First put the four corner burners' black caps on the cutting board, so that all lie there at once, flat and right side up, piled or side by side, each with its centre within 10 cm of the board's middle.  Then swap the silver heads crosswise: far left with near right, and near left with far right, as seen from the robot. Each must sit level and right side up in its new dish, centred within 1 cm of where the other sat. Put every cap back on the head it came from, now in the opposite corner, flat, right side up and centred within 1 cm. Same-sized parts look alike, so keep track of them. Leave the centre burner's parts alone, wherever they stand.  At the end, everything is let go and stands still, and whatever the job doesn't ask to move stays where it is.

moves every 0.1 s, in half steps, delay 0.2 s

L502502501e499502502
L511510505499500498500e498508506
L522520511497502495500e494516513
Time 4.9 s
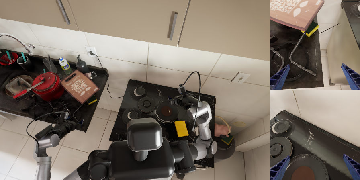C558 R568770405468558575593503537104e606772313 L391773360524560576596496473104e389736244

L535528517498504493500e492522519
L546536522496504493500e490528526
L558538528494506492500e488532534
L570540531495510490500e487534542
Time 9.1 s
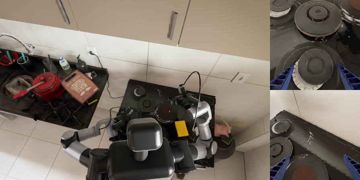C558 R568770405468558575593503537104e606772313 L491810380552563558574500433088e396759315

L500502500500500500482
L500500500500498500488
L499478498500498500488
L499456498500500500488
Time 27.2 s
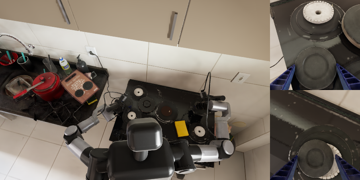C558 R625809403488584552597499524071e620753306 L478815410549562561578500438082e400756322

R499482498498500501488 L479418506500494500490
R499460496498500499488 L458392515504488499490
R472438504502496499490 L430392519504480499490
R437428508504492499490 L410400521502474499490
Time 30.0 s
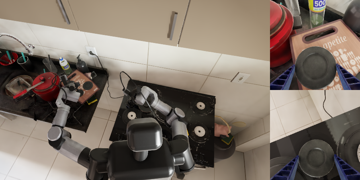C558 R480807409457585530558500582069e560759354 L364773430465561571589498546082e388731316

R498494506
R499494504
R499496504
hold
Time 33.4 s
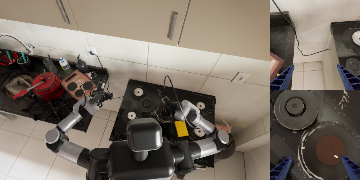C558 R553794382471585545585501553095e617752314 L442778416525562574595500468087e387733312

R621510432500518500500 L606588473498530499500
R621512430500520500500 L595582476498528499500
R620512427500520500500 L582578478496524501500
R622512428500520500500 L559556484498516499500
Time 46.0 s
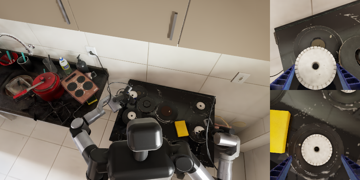C558 R617799345487585551597500524095e606757254 L486802420547563562580500439082e408751332

L470506462
L491498483
L497498497
L501494502
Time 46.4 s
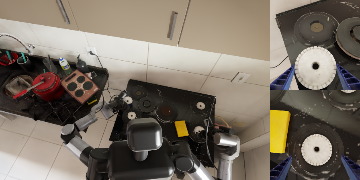C558 R617799345487585551597500524095e606757254 L478804409549563560578500438082e398750323

L499496502
L499496502
L499496502
hold
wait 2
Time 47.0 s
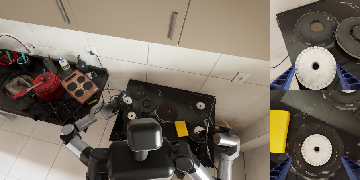C558 R617799345487585551597500524095e606758254 L478803409549563561578500438082e397750322

R498516506 L503514503
R498532512 L505528506
R496544513 L506540502
R496548513 L504540501
R498540508 L502534501
R497532503 L500530500
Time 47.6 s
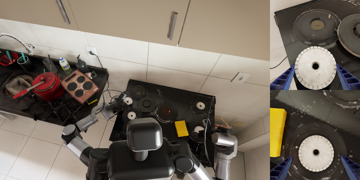C558 R617806347488585551597499524095e605760255 L478808410549562561578500438082e398753322

R499516502 L501516498
R499504502 L501508498
R499500502500500500471 L502502499500500500517
R499500502500500500471 L502502499500500500517
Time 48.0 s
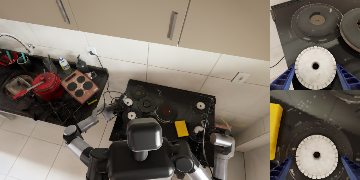C558 R617812348487585551597500524095e604763255 L478813410549563561578500438082e399755322

R499500504500500500484 L502482499500500500512
R499500502500500500486 L502460499
R499478502500500500486 L478430498500494500500
R499456502502500501486 L454416493500490500500
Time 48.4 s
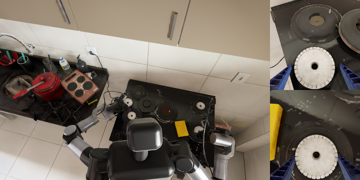C558 R617812348487585551597500524081e604762255 L479810410549563561578500438097e398753322

R480432517502498499490 L420422487500484500496
R462422530500496500490 L399434482500478500500
R427444555501492498490 L389442479499474502494
R408474571501492498490 L392440476499474502500
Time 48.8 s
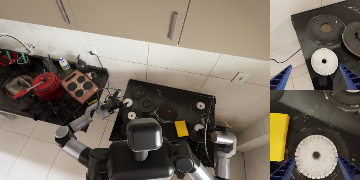C558 R614802350486585551597501524081e608760258 L466794408543562565584500446095e391743317

R390488576500488500490 L390440476500476500495
R392488576501488498490 L390442478500476500500
R392488576501488498490 L401446481500478500500
R392490576500490500490 L413452484500480500500
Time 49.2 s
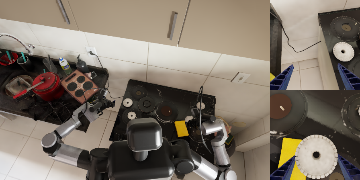C558 R595796365485585551596501528081e617757274 L442781404529563572593500462089e383729303

R392494576500490500490 L434466489500484500500
R394496575501490498490 L455478491499490502500
R396498575501490498490 L481490494
R396500577500490500490 L494498498
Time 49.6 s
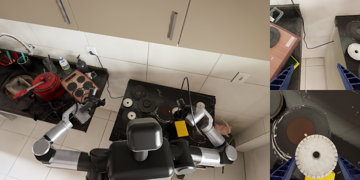C558 R572794381482585550594501534081e621751301 L426772401520562576597500475088e381716293

R396504577500490500490
R394506577500490500490
R394510577500492500490
R396512577500492500490
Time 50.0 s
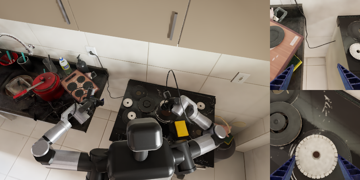C558 R550794397478585549592500540081e611751327 L425771401519563576597501476088e381714292

R396514575498492499490
R398516576498494499490
R398518576500494500490
R398518576500494500490
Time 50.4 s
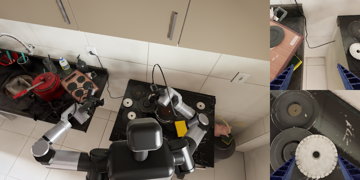C558 R528797414475585547589500546081e591755345 L425772401519563576597501476088e381714292

R409516569498494499490
R419514561498496499490
R445512546
R462508530500498500490
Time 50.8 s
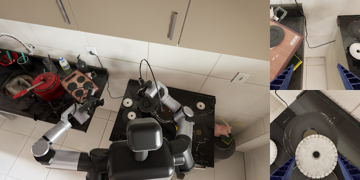C558 R507800429473585546586500550081e571753355 L424772401519563576597501476088e381714292

R483504516
R494502505
hold
hold
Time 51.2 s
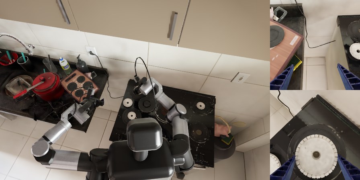C558 R501802434472585546586500551081e561750357 L424772401519563576597500476088e381714292

hold
R498514499
R499528502
R502538501
R502538499
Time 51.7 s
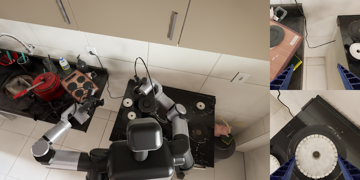C558 R500803434472584546586500552081e561751357 L424772401519563576597500476088e381714292

R501534498
R501528498
R501516498
R502506499
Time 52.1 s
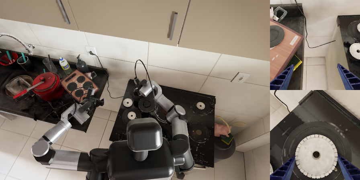C558 R500810435472584546586500552081e560753356 L424772401519563576597500476088e381714292

R502502501500500500516
R500502500500500500516
R502482499500500500511
R502462499
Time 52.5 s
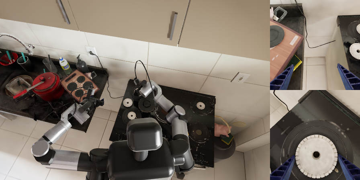C558 R500811435472584546586500552089e560754356 L424772401519563576597500476088e381714292

R480442482500492500500
R464438460500482500500
R441462432502468501500
R427488416502458501500
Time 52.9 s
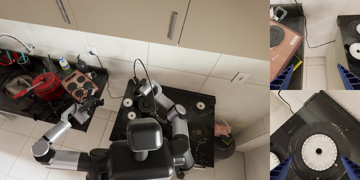C558 R498803431471585544583500555095e561752357 L424772401519563576597500476088e381714292

R430502412498460499500
R437502423498466499500
R456502445500476500500
R470502460500484500500
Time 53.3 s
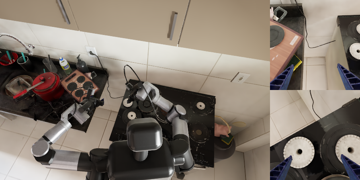C558 R484800415460585535566500575095e561753356 L424772401519563576597500476088e381714292

R487502480500492500500
R494502492
hold
hold
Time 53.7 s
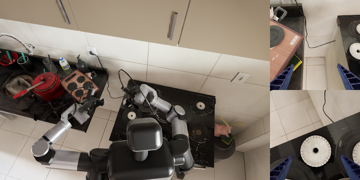C558 R479800409457585531558500582095e560754356 L424772401519563576597500476088e381714292

hold
R496518501
R493534504
R494548505
R494552505
R498544501
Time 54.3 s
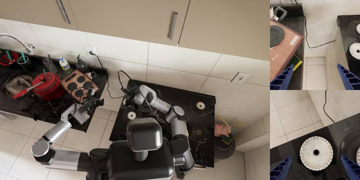C558 R478804409456584531557500582095e559756355 L424772401519563576597500476088e381714292

R501534498
R502516501
R502506501
R500500500500500500472
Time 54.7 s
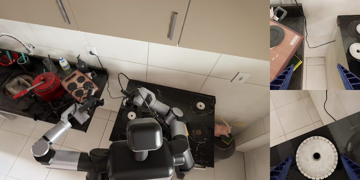C558 R477812410457585531558500582095e558759354 L424772401519563576597500476088e381714292

R500500500500500500472
R500500500500500500484
R500500500500500500486
R500476500500500500486
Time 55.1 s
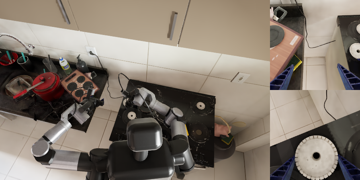C558 R477813410457585531558500582082e558759354 L424772401519563576597500476088e381714292

R500452500500500500486
R529426494501504502490
R559418484499510502490
R595444474500514500490
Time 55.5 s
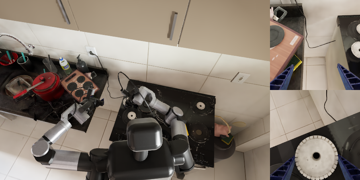C558 R478807409457585530558500581081e560757354 L424772401519563576597500476088e381714292

R618470462502516501490
R632486458500518500490
R626484456502518501490
R628486457502518501490
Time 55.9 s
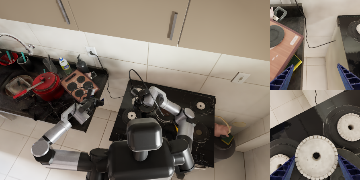C558 R500797403461585535567501574081e577756351 L424772401519563576597500476088e381714292

R628488455500518500490
R629490453501518498490
R628494450502518499490
R624498447502518501490 L519508493500504500500
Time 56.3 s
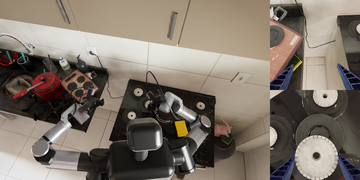C558 R527794394466585540577501564081e600755338 L424772401519563576597500476088e381714292

R625500443500518500490 L538516486500508500500
R626504442501518498490 L570530475499516498500
R625506439501518498490 L586540469498520499500
R622510434498518499490 L603548462500524500500
